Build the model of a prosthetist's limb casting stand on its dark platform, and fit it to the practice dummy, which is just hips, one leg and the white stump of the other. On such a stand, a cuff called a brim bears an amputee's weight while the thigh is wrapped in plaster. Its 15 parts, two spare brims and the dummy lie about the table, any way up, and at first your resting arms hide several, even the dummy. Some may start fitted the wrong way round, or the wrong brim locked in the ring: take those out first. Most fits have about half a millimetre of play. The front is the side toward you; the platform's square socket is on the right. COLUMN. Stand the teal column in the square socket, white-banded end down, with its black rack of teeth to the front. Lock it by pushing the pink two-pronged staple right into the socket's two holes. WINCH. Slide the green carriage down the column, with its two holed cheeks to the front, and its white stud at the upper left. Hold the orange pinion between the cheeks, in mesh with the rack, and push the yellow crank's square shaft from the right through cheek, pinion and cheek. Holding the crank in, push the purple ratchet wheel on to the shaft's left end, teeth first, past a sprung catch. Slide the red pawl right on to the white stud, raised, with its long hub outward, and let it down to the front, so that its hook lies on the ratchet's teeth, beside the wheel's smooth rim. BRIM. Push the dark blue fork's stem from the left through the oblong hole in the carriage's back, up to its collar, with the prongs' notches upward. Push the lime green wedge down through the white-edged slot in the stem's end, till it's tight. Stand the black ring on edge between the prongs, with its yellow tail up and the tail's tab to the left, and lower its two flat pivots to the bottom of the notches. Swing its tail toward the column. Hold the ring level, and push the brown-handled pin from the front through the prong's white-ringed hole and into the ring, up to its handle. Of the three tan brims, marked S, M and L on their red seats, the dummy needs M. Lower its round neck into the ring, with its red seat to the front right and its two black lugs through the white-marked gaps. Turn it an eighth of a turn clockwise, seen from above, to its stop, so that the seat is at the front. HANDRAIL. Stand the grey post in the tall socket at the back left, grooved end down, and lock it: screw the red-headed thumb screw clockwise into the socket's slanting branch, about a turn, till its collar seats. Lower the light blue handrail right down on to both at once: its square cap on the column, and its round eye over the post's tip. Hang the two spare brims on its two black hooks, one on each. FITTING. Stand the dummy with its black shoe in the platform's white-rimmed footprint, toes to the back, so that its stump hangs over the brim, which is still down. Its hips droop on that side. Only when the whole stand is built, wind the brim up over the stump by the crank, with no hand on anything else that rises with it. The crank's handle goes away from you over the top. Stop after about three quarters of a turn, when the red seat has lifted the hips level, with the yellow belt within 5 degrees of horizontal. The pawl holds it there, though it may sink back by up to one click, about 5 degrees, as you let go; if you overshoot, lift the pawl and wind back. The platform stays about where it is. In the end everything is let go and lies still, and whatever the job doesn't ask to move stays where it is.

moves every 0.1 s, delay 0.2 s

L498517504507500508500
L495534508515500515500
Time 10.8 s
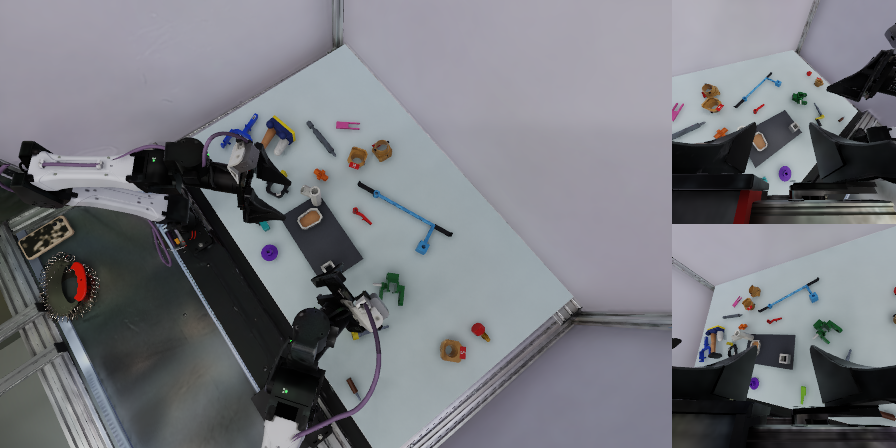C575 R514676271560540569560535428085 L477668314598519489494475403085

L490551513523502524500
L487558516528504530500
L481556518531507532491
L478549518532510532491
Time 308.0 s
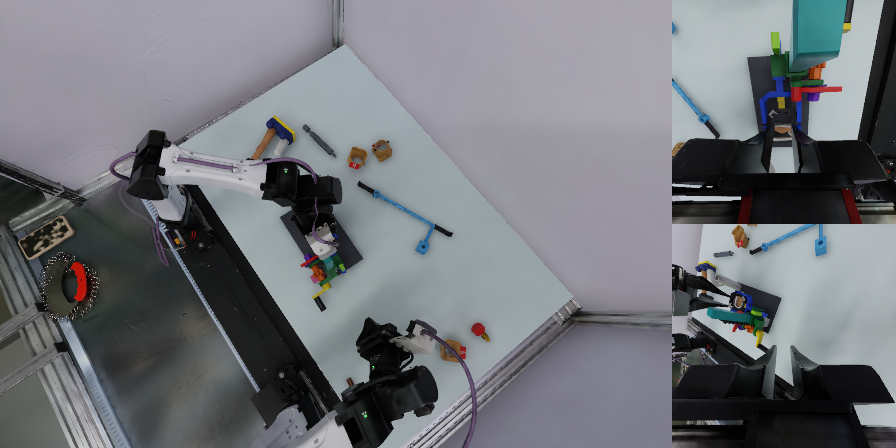C575 R523693248513563577578541453023 L490711305527587458414502448025

R464543471465466496505 L485462516494504516474
R476551464463466493500 L494488511493505518484
R484550459463466490500 L500516511493504521500
R490546452463466487500 L497534507495503518500
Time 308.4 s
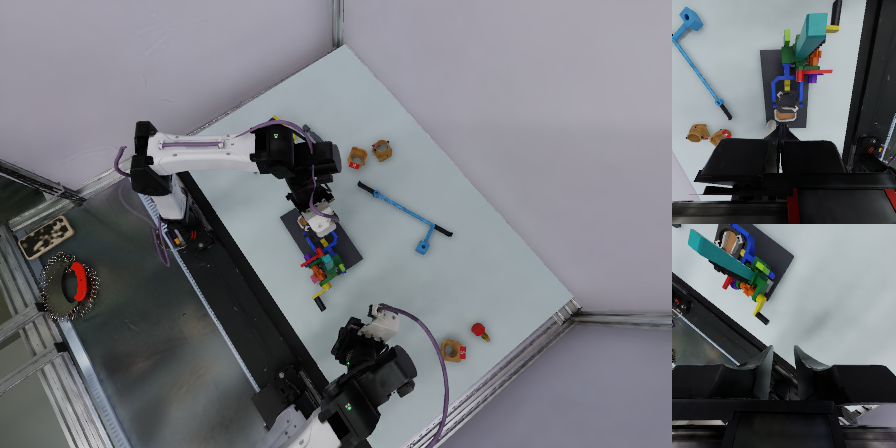C575 R510698243496580560592526471033 L491694313527586456415500447000

R494542448462465485500 L497535504497502510500
R500535445463465484500 L492527500497502506500
R504529443463464483500 L489523499497502505500
R510523443463465483500 L491515499498502503500
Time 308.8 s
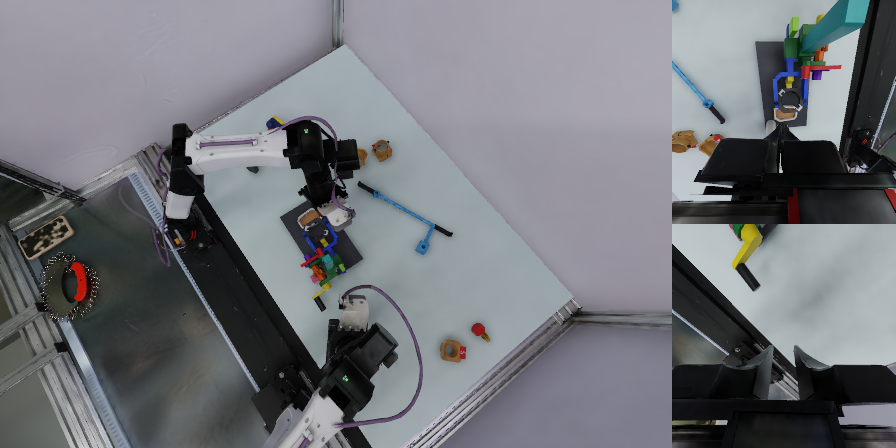C575 R506710234492595531600508499033 L494701316514588454416486448000

R513519444464465483500 L493509500498502501500
R516516450467468484500 L494505500498502501500
R516515454470471485500 L494503500498502501500
R514518463478480489500 L493502500498502501500
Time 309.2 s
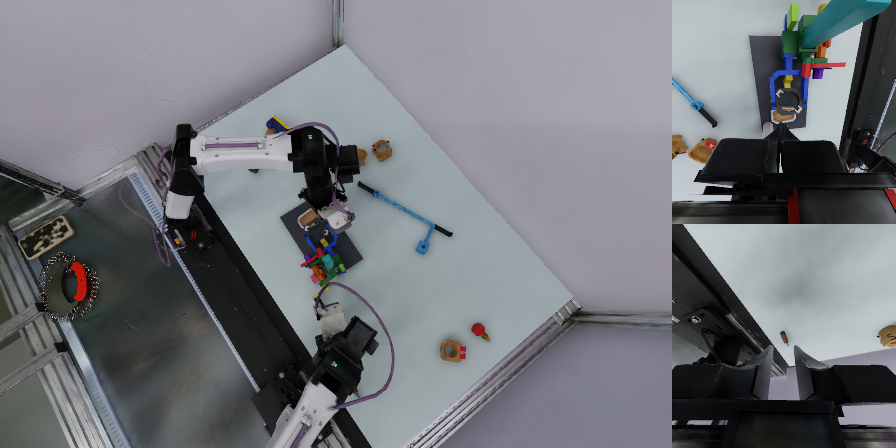C575 R507718222502600502595497532033 L493705315512588454416484448000

R513522471484487492500 L493502500498502501500
R509521477489494495500 L494502500
R505520480491497498500 L495500501
R504512484492500499500 L497497500
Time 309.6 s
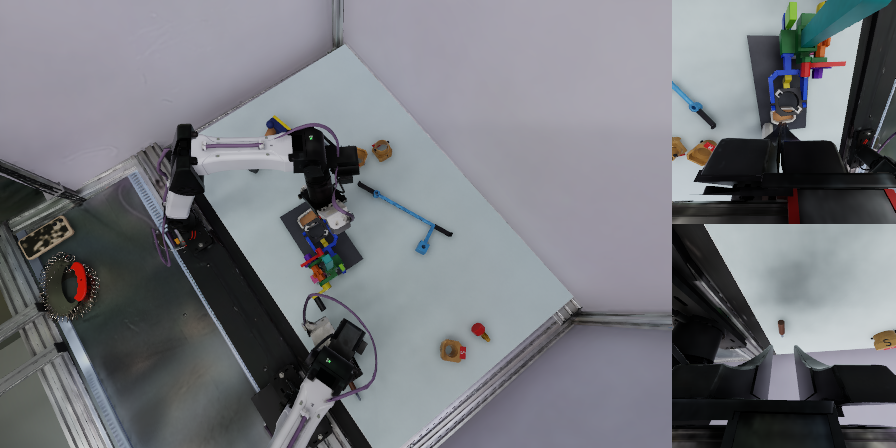C575 R509724214511598486586497551033 L492706315511587453416483449000

R503507486493500499500 L497497499
R502502488493500499500 L498497499
R501501487493500499500 L498498499
R500501486493501499500
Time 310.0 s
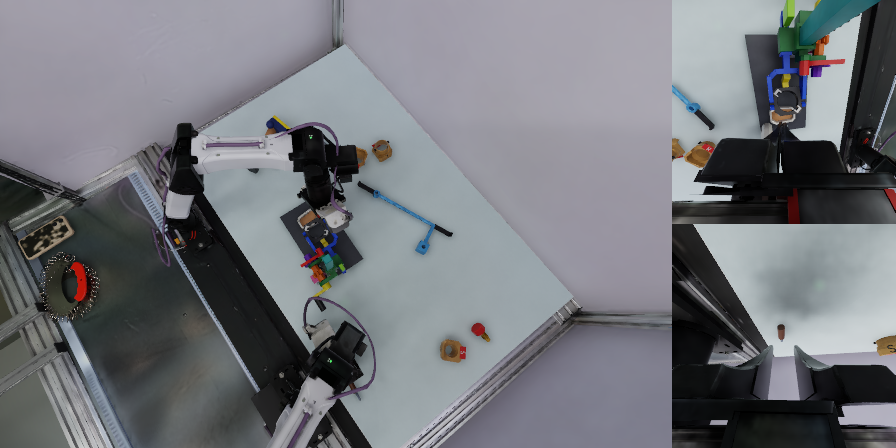C575 R510728212512598485585497552033 L492707316511587452415483450000

R500501486492501500500
R499501487493501500500
R499500490495501500500
R499500493497500500500
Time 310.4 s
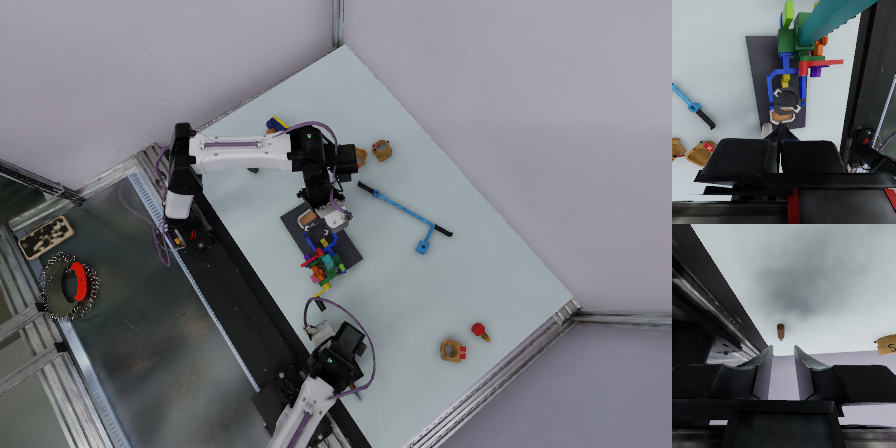C575 R510728211514598483585497552033 L492706315511587452415483450000

R498499496
R498499497
R498499499
hold
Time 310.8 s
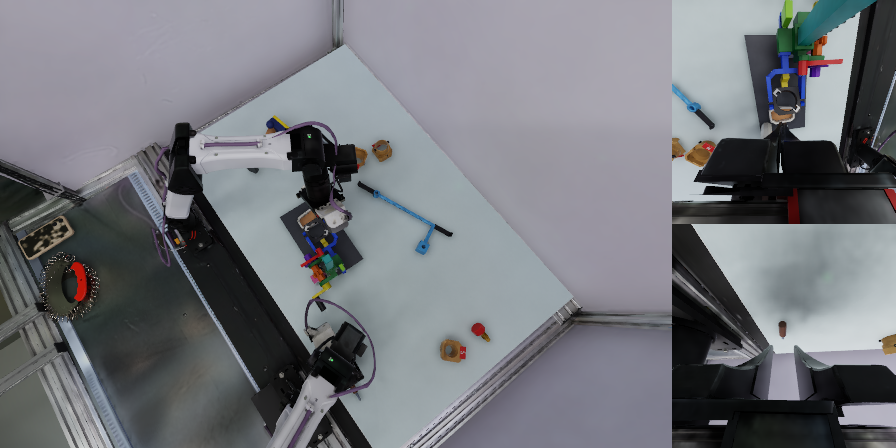C575 R511729209514597480585498552033 L491706315511587452415483450000

hold
hold
hold
hold
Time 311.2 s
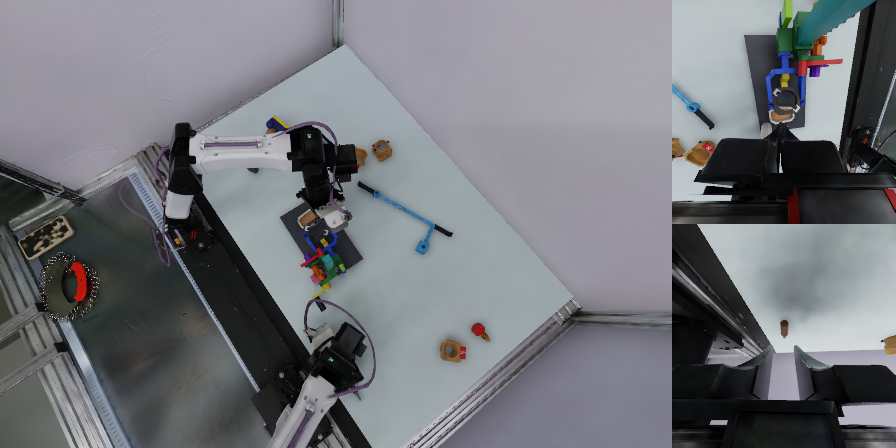C575 R510728209513597479585499552033 L491706315511587452415483450000

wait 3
R502509499
R504519496499501500500
R505526495
R507528496
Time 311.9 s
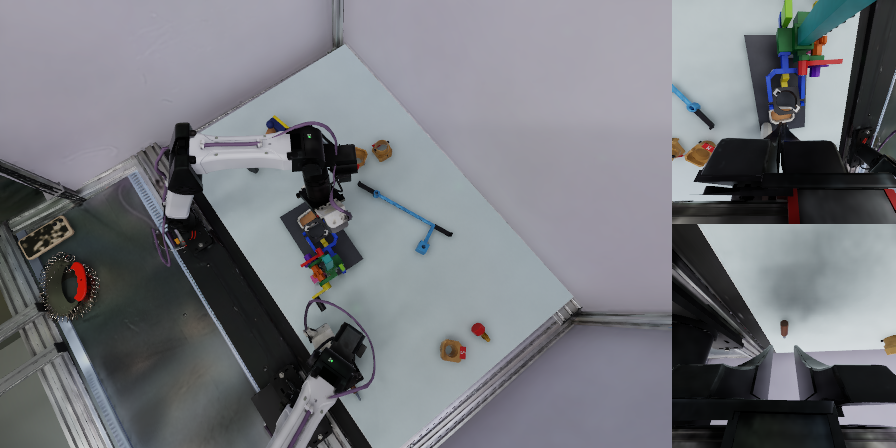C575 R510729208513597479585500552033 L491706315511587452415483450000

R509522501502500498500
R510517503503499497500
R510512505503499497500
R508510504502499497500
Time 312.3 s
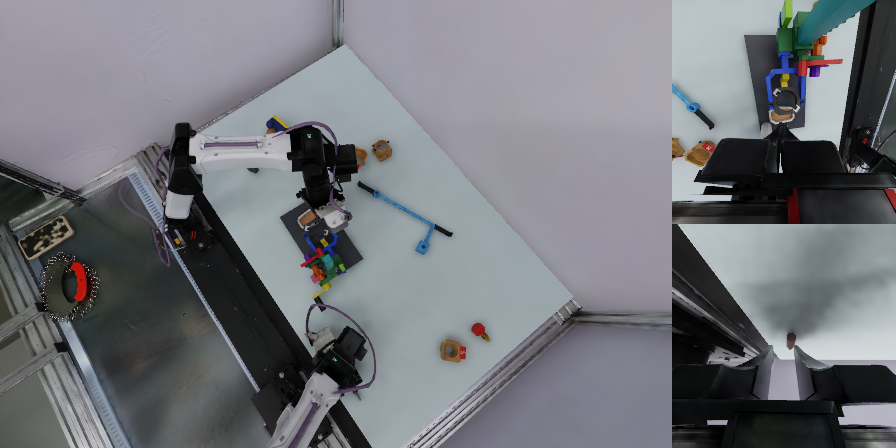C575 R510736206511597477586502551033 L491706315511587452415483450000

R507506503
R505504502
R505503501
R504502500
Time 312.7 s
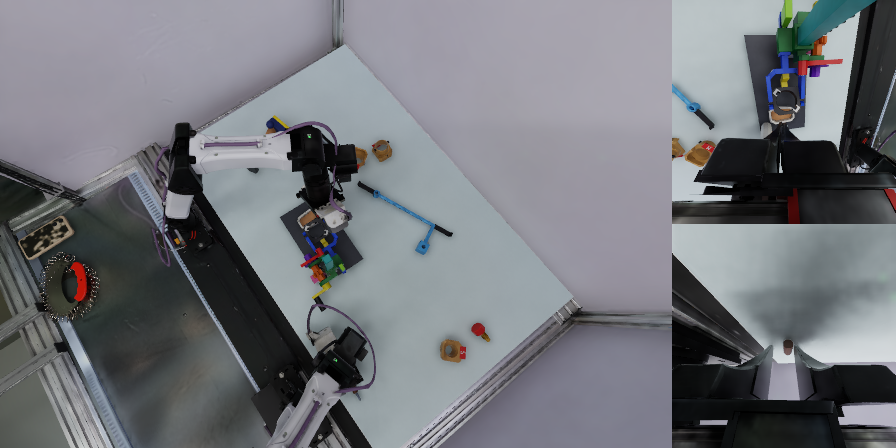C575 R511738206512597478586500551033 L491706315511587452415483450000

R504502500
R503502500
R503501500
hold
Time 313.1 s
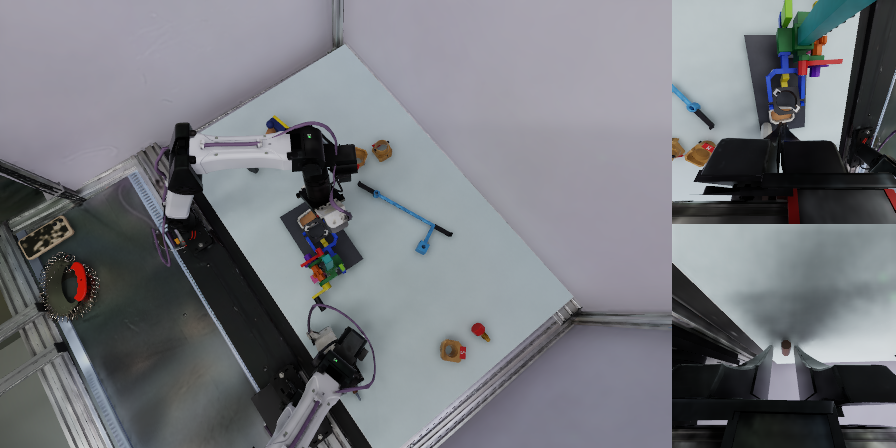C575 R511739206513597479586499552033 L491706315511587452415483450000

hold
hold
hold
hold
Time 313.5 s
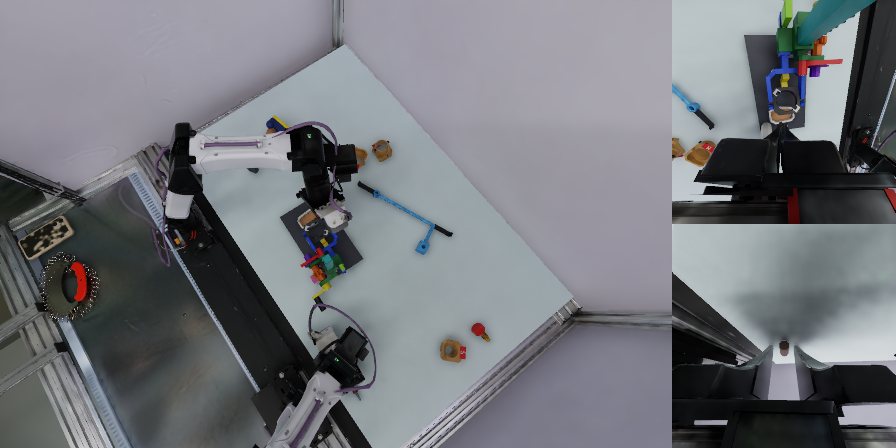C575 R512739206514597479586499552033 L491706315511587452415483450000

R499500500500500501472
R499500500500500501472
R499500500500500501480
R499500500500500500493
R500500500500500500493
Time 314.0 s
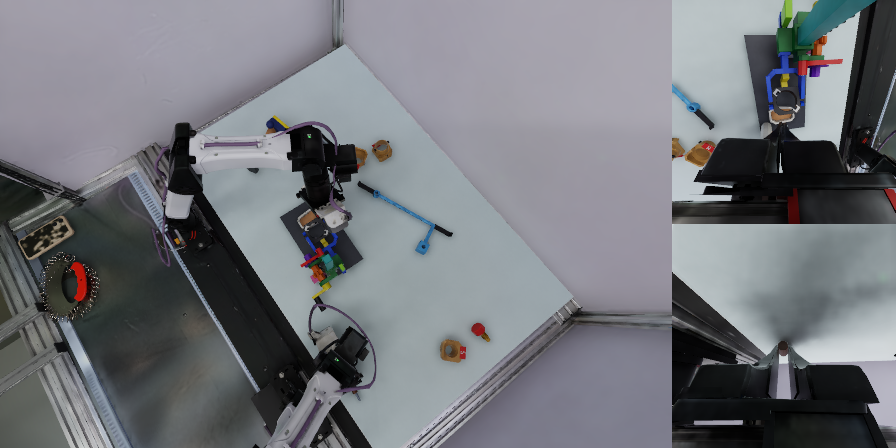C575 R512739206514597479586499552013 L491706315511587452415483450000

R500500501500500500493
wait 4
R495491496498500502490
R491481490496500504490
R490464493496499505490
R492449498498498505490
R492440517502491507490
R488438530505485510490
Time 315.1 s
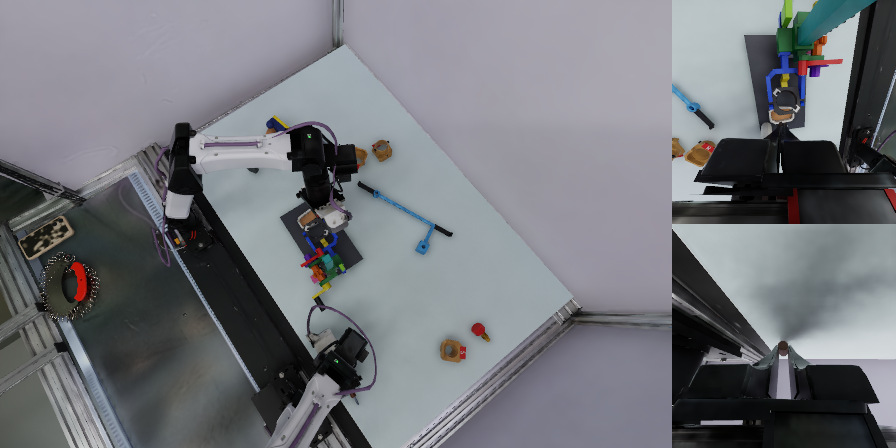C575 R511734205512596476586502552013 L491706315511587452415483450000

R480439540506478513490
R474440545507476514490
R466442543506474514490
R460443542505473514490
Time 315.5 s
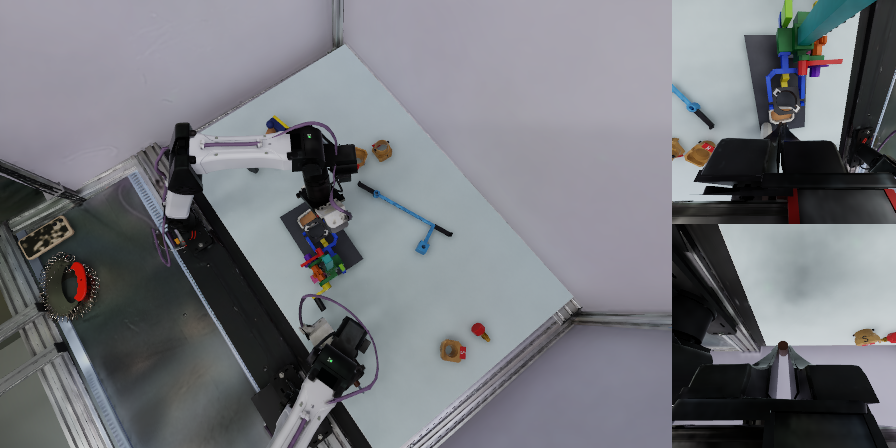C575 R512715217513598486577499563013 L491706315511587452415483450000

R455445541506472512490
R452446541507471510490
R449452544510471508490 L500505499
R448455547513470506490 L500511498
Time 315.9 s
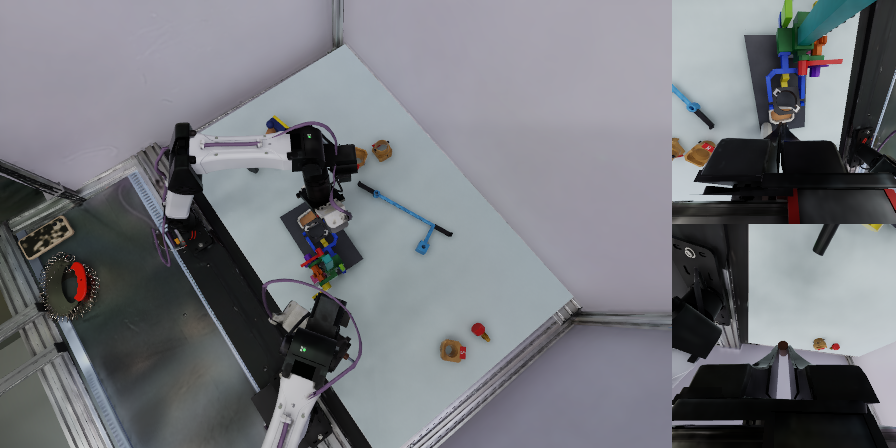C575 R503697234508600498556497583013 L491706315511587452415483450000

R444464547511467502490 L501515498
R441471547509464499490 L504515498
R443491546503462494490 L506514499500501496500
R450508546500462488490 L507514498500501496500
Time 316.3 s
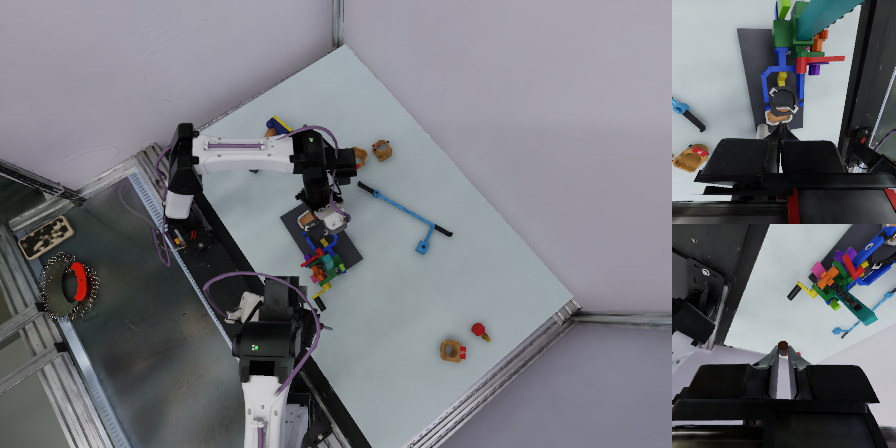C575 R487683249503599512525488596013 L489710315508587451416479450000

R459526554502465485490 L507513498501501495500
R464535566506467485490 L508512498501501495500
R471545569508470487490 L508509499501501495500
R476553567507471487490 L509504500501501495500
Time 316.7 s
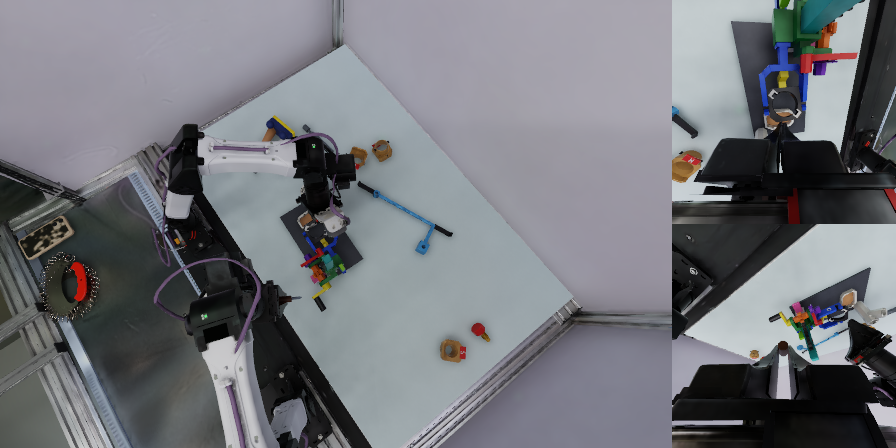C575 R471688262507599510486491599013 L489716315507587451416479450000

R484560561505472488490 L509502501500500495500
R489561557504473488490 L507502502500500496500
R498558547502478490490 L505503504500500497500
R505553540501482491490 L504503505500500497500
